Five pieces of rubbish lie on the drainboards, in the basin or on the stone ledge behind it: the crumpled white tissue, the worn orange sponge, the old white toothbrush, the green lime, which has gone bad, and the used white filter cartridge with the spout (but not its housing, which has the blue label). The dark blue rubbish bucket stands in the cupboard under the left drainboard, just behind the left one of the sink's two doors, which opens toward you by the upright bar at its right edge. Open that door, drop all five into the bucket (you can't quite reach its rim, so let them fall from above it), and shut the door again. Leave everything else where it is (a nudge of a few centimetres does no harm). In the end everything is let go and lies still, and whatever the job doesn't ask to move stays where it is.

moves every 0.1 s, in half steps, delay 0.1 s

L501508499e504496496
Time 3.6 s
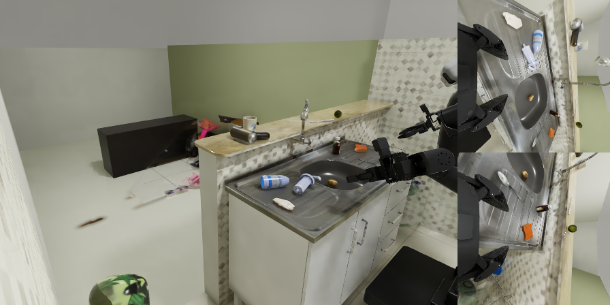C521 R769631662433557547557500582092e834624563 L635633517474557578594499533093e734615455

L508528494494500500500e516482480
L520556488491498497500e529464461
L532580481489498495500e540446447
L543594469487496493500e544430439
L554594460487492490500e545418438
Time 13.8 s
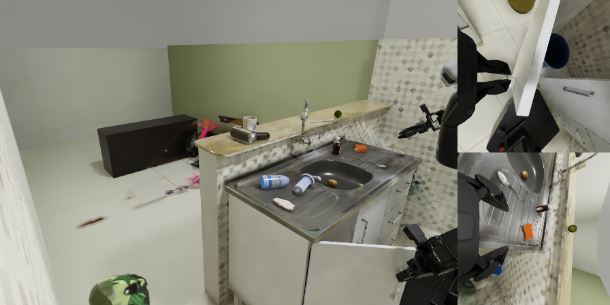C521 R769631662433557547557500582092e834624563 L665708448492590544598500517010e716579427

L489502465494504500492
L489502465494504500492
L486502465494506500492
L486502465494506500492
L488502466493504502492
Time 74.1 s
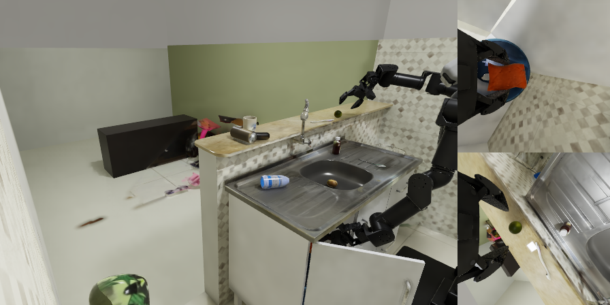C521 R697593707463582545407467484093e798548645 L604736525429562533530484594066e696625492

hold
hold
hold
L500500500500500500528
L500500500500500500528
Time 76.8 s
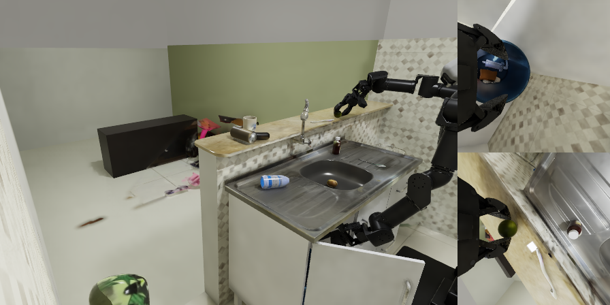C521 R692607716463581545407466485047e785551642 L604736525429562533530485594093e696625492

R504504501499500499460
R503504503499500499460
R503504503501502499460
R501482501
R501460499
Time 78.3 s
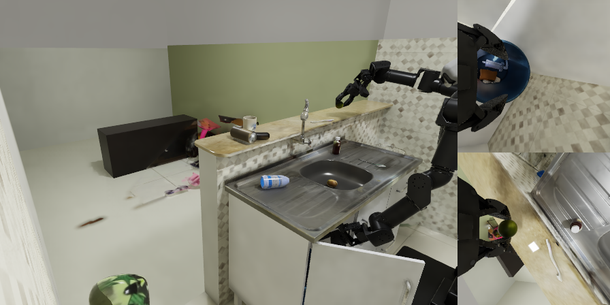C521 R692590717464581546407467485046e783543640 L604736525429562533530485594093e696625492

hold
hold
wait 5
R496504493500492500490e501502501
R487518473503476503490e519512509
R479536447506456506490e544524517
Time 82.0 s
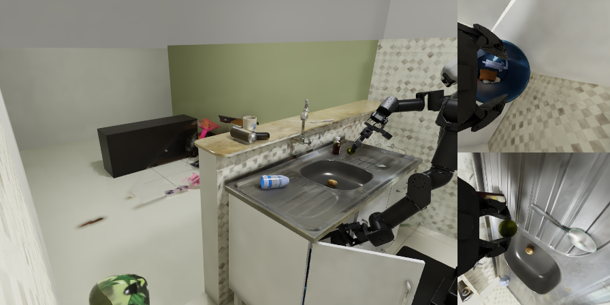C521 R691650645442581491467466412046e804572643 L604736525429562533530485594093e696625492

R501514499
R501514499
R501514499
R500514500
R500514497
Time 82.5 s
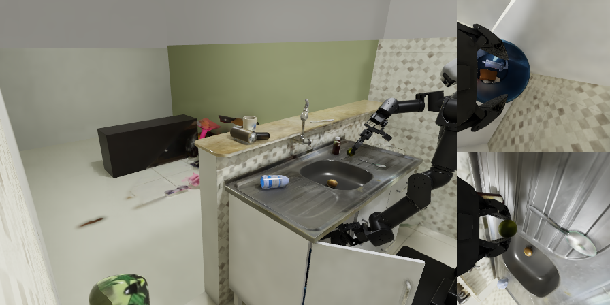C521 R692653645443582491467467412046e804573643 L604736525429562533530485594093e696625492

R500514497
R500514497
R500514500
R500512500
R500512497
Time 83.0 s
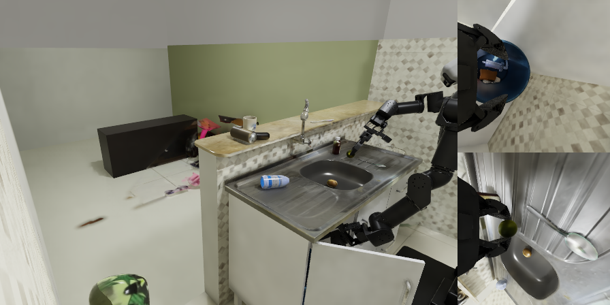C521 R692655645443582491467467412046e804574642 L604736525429562533530485594093e696625492

R500512497
R500512497
R501510499
R500510497
R500510497
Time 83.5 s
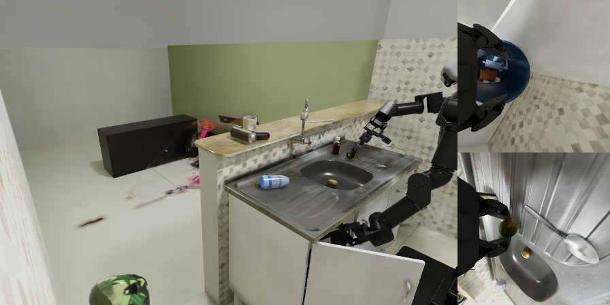C521 R692658645443582491467467412046e804575642 L604736525429562533530485594093e696625492

R500512497
R500512497
R500512497
R499510499
R500500500
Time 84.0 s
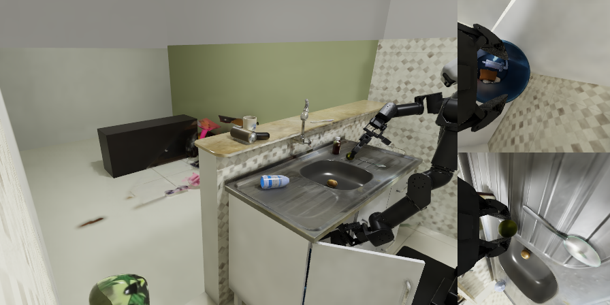C521 R691659645442581491467467412046e803576642 L604736525429562533530485594093e696625492

R500500500
hold
hold
R500502500500500500540
R500502500500500500540
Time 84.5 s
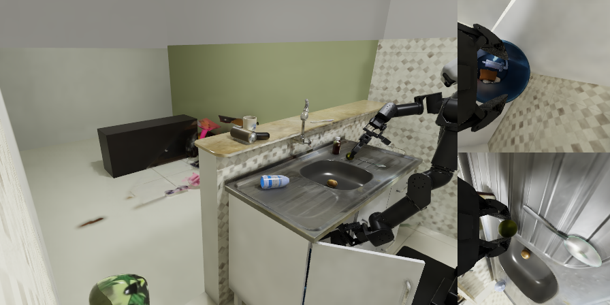C521 R691659645443581491467467412047e803576642 L604736525429562533530485594093e696625492

R500502500500500500535
R500500500500500500518
R500500500500500500505
hold
hold
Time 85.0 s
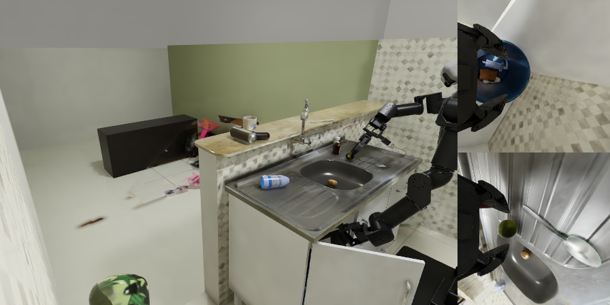C521 R691659645443581491467467412084e803576642 L604736525429562533530485594093e696625492

hold
R507482501
R514464502
R517438505501500501508
R517422505501500501508
R509446505500500503506
R502478507
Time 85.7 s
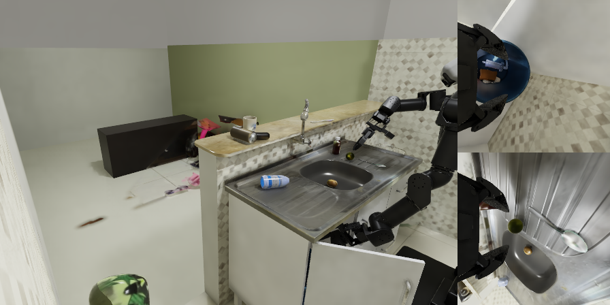C521 R695648645443581491467467412090e807572643 L604736525429562533530485594093e696625492

hold
hold
hold
R492492503499504501500e500500500
R464470515497516509500e493500499
R430438536493530516500e484502499
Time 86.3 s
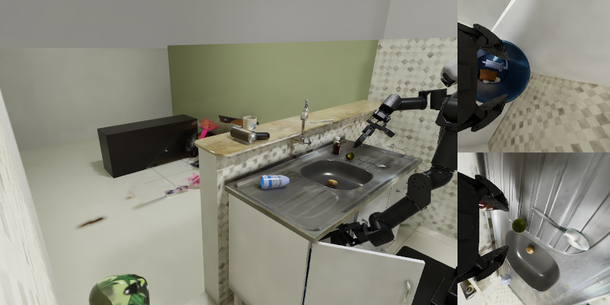C521 R693645647441580492465466413092e807571644 L604736525429562533530485594093e696625492

R412412552488544522500e477502498
R408396570482558522500e472502498
R426402578472566515500e469502498
R445414581462570511500e466502495
R472434573455568504500e469502495
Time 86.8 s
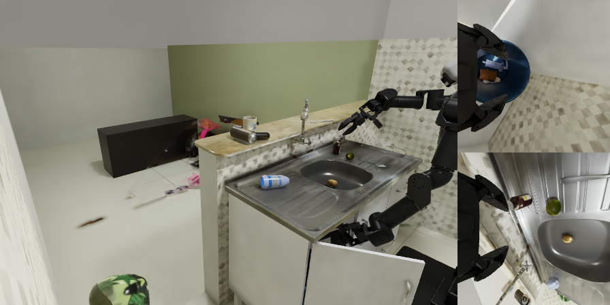C521 R674623663430571512436446446092e802571643 L604736525429562533530485594093e696625492

R496458554449562496500e469502495
R511478529446554490500e470502494
R516492507450542489500e474502495
R514500491460528490500e482502496
R510500490476516494500e487500496
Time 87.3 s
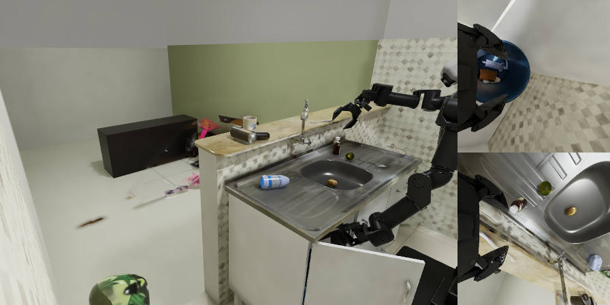C521 R675616672442581510420441508092e795571642 L604736525429562533530485594093e696625492

R503500494490506496500e493500499
hold
hold
hold
hold
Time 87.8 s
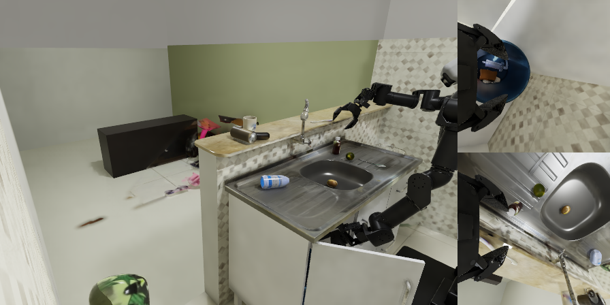C521 R676616671444583507419444516092e793571642 L604736525429562533530485594093e696625492

R494494503496504504500e497500500
R483480515486514509500e493496499
R473466532472530515500e483492498
R463454548461542521500e476488496
R463450559453552524500e472484495
R469456567445558523500e467482494
